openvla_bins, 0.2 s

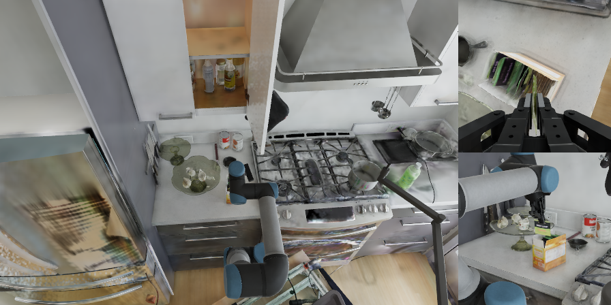R 38 173 1573, 1 35 94, 32 89 -33, 5. Camera 1503, 0 -68 -74

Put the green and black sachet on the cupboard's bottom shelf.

128 128 128 128 128 128 1
